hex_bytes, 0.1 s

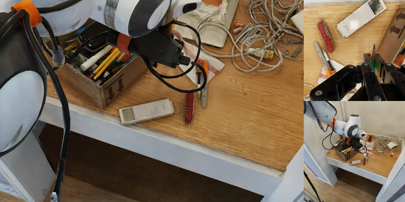R 2 778 566, -2 100 2, -93 -2 38, 16. Camera 930, 0 86 51, 100 0 0

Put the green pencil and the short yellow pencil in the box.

82C91E8097FD7F285DFFF
